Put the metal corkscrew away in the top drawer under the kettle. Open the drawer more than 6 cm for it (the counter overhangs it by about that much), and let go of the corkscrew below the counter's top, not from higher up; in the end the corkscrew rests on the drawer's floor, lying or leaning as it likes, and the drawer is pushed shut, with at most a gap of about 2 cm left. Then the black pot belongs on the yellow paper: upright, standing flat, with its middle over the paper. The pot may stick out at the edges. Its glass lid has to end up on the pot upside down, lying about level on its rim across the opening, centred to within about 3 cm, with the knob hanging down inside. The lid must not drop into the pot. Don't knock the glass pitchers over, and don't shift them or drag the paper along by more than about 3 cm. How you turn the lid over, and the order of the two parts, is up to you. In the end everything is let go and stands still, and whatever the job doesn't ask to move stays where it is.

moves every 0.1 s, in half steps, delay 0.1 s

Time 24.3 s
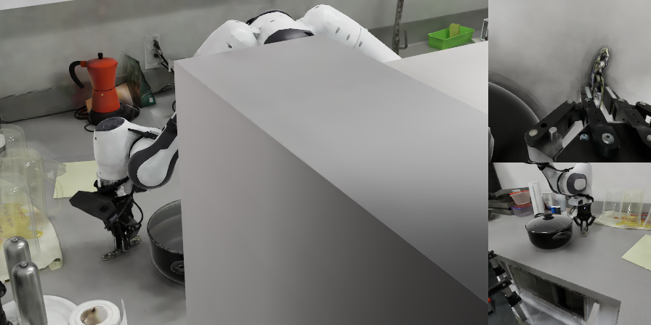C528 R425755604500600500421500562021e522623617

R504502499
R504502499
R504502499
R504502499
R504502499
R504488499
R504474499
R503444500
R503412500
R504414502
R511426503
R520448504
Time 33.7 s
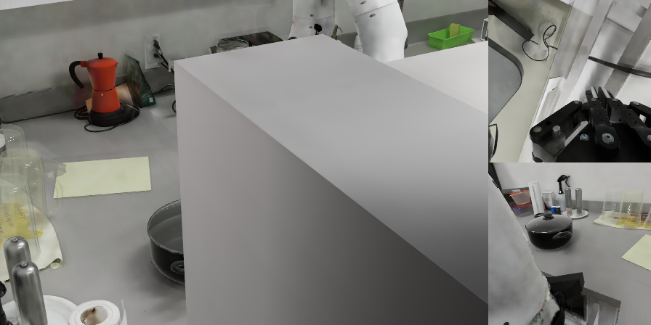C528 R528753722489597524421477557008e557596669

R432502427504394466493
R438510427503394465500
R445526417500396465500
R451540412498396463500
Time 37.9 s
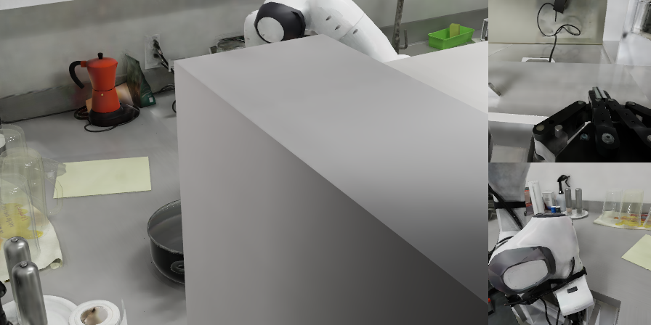C528 R506775700498598522411508455000e528615653

R485510522507498502500
R486514526508498503500
R486518532511498503500
R482522536514498506500
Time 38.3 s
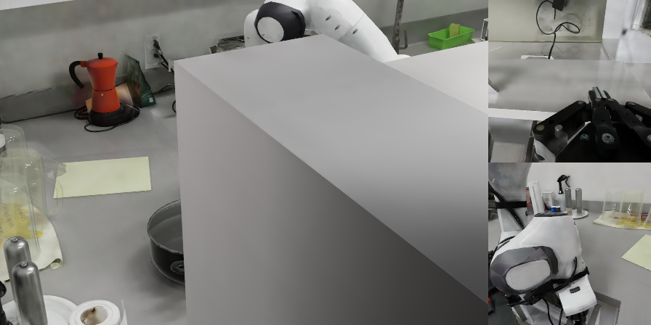C528 R505775701498597522411508455000e528615653

R474524546518498508500
R468526557521498511500
R462528565524498511500
R458528572525500512500
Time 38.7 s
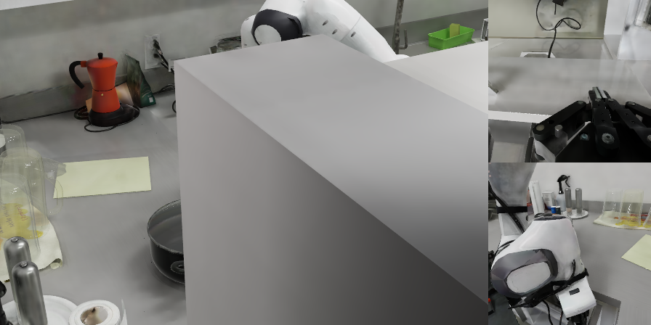C528 R504776703496597526411509455000e526618651

R456530576526500514500
R455530578528498515500
R455530578528498515500
R455530578529496514500
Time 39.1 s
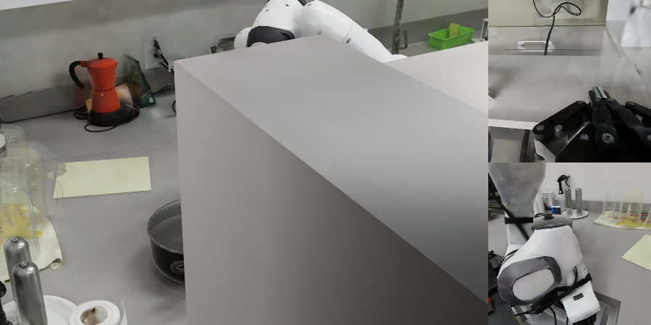C528 R501779709493594533410508457000e521625647

R456528573526496514500
R456524571525496512500
R459520565524496511500
R462514562521496511500
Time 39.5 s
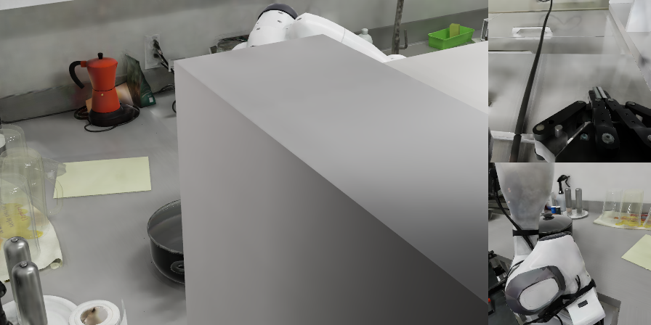C528 R498782715490591540410508458000e518634644

R464510555519496509500e485560490
R466506551517496509500
R469504546514494506500
R470504541511492506500
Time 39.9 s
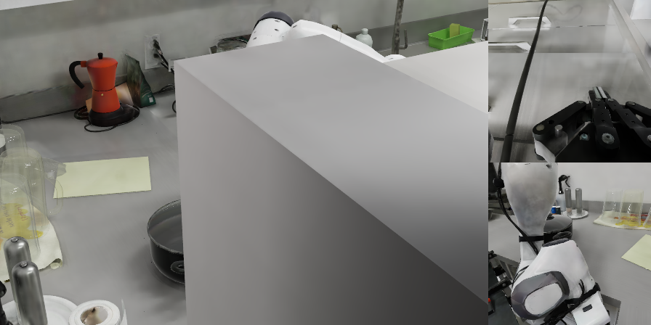C528 R496783719488589544409508459000e517638644

R475504537510492505500
R478504535510494505500
R479504530510494505500
R481504526510494505500
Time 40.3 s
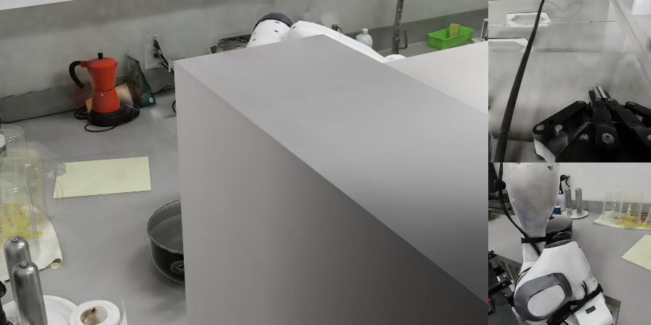C528 R495784721487589545409508459000e516639644

R481504526510494505500
R482502525510494505500
R484502523508494503500
R487502518506494503500
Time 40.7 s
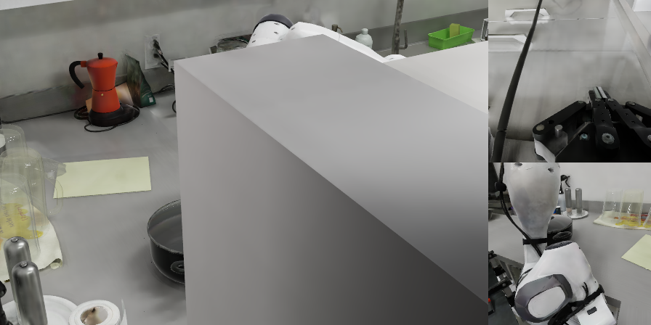C528 R494784723486588546410508458000e516640644

R491502511
R493496510
R493494510
R494492511
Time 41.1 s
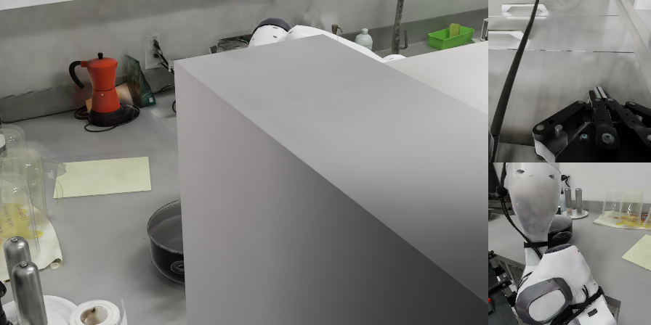C528 R493785723485587547410508456000e516642644

R494492511
R494492511
R494492511
R494492511
R494492511
R494492511
R511480479494502497500
R527466447486502494500
R535422429481502491500
R544378412475502488500
R549342403468500483500
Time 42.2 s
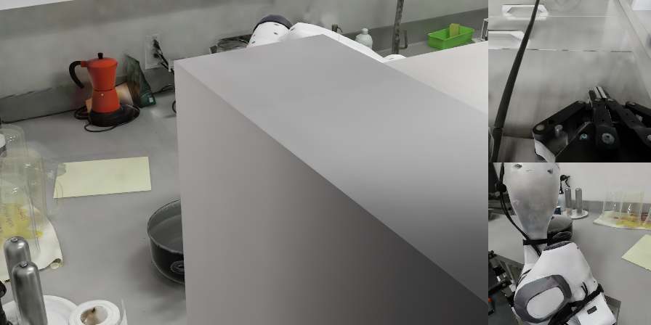C528 R493782722485588546411508456000e518637644

R553318396464498482500
R550304396457494480500
R546294400454492483500
R539288407451488486500
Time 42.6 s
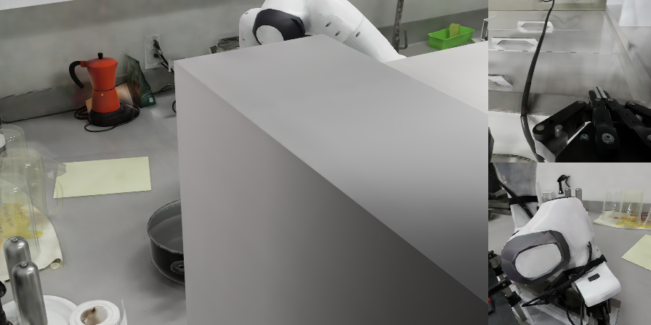C528 R495761714492594534411509455000e530611646

R539286409452486487500
R537296402458480487500e721356467
R536316392462476486500
R525356357471468486514
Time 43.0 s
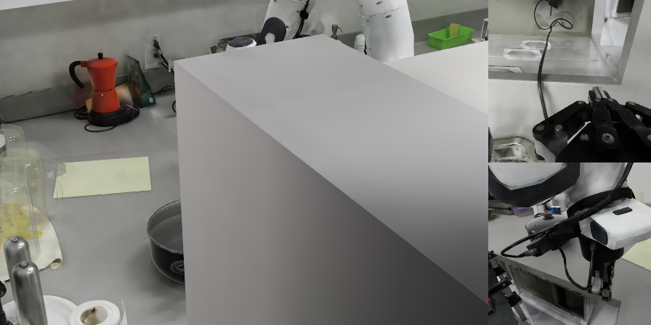C528 R494732708495599514413503450000e559586651

R516388335475462488512
R508424315483456488524
R506448303488450490515
R503464295493446490527
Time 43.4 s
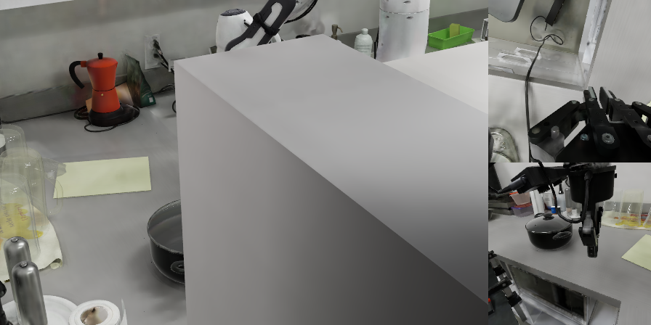C528 R490714690497600503424499435017e574578642

R505470294497444491520
R506470298497444491526
R508470306499444493518
R509476316500446492529
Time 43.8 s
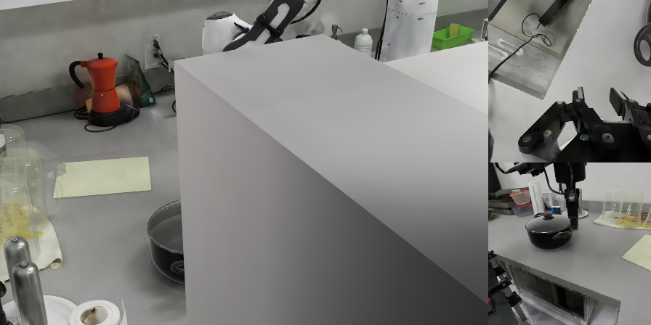C528 R482708661497600500445498416044e578576635

R510482326500448492524
R510490335500450492519
R506494342502450490511
R503504350503452492507
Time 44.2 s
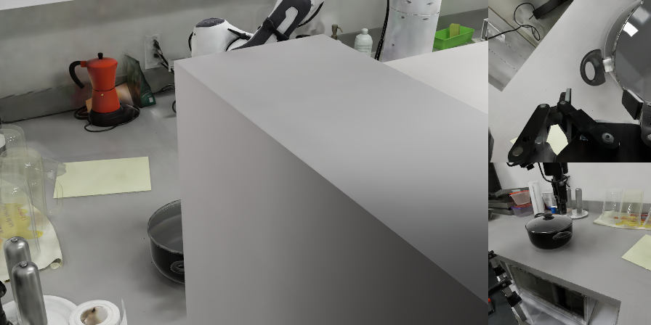C528 R477705634496600499469498405073e579576631

R498514354503454492505
R497524358505456490508
R494530364505456490505
R489532368506456489508
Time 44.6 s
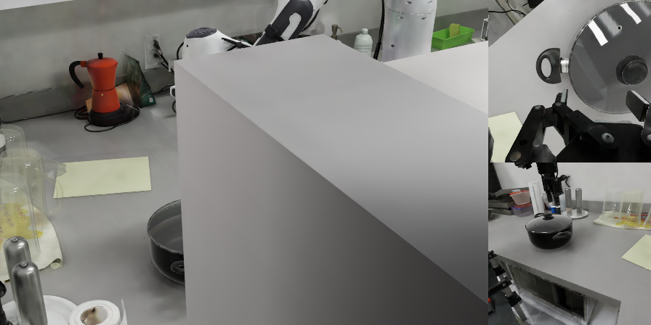C528 R473705611496600498491497400082e575577628

R488534372507456490500
R499528416509468492500
R510522458509480492500
R517516495510488493500
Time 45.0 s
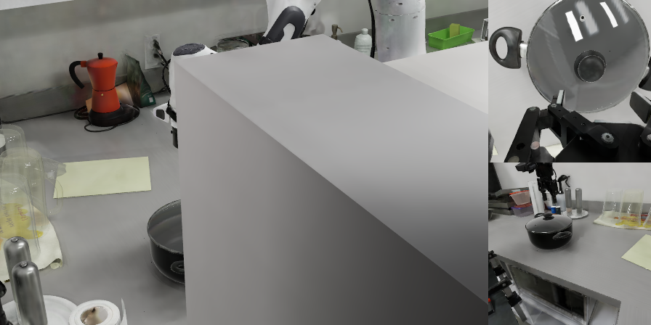C528 R468708591497600496509496400088e566579625

R522510512510492493500
R528506515510494493500
R529506517510494493500
R525504512509496495500
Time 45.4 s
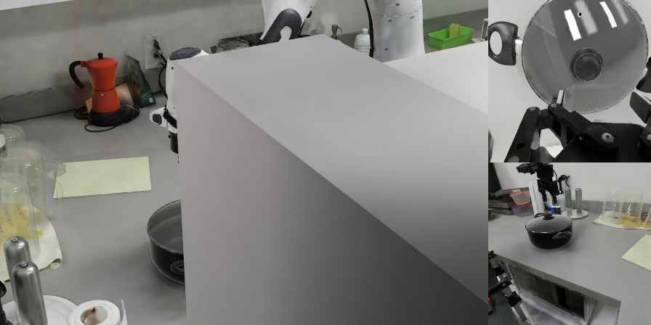C528 R468709590499600496512497401088e564580625

R519502509507498496500
R514500503
R511498500
R509496497
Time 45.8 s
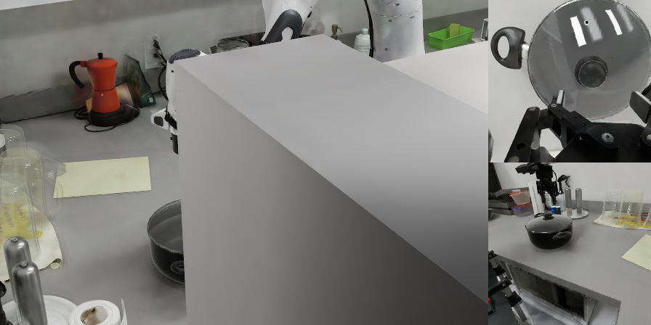C528 R470710592501600500514500401088e564580625

R506496497
R504496499
R504496502
R503498503
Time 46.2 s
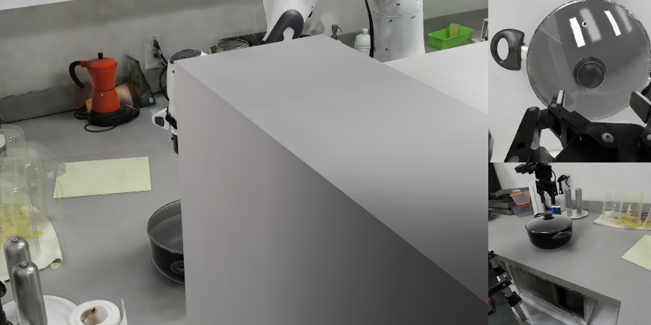C528 R471709591501600500513500401088e565580625

hold
hold
hold
hold
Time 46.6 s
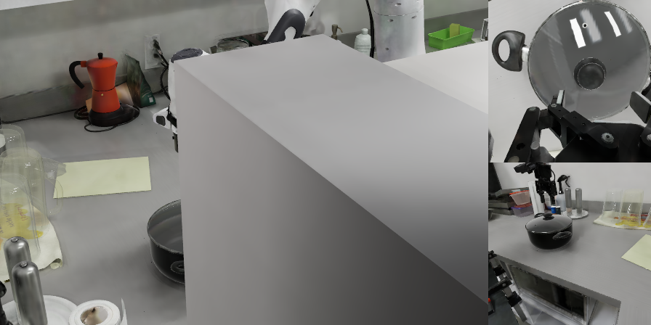C528 R471709592501600500513500401088e565580625

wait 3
R513520502499500501488
R525538504499500501488
R523554504499500501491
R513562502
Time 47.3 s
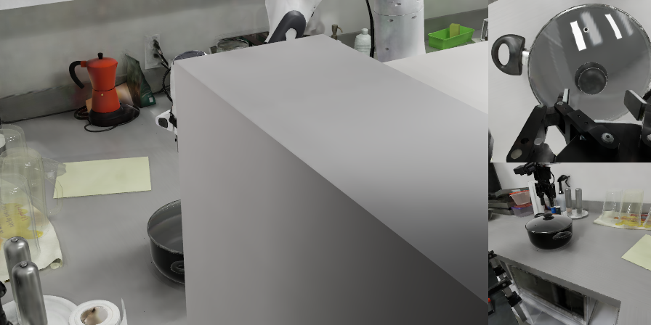C528 R473712593502600500513500401076e565580625

R501556499
R492552494
R488540492
R486530491
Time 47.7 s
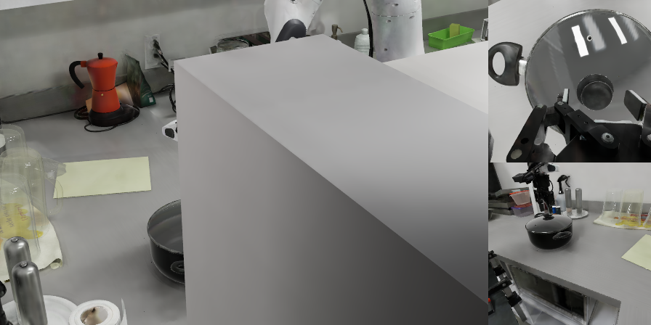C528 R476718594502600501513501401076e563581625

R488520492497500503460
R488514492498500504460
R488510492498500504460
R488510492499500501460
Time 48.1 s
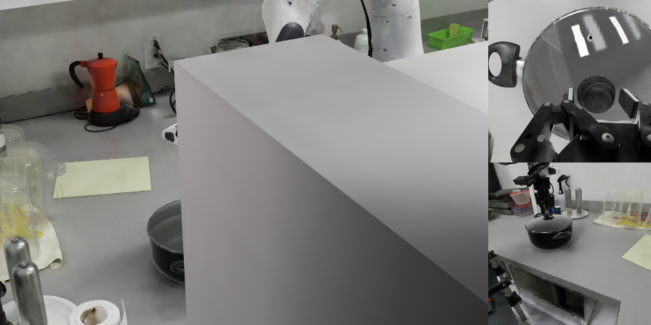C528 R476720594501600501513501401060e562582625

R489510491499500501460
R490510495499502501460
R490510495499502501460
R490510495499500501460
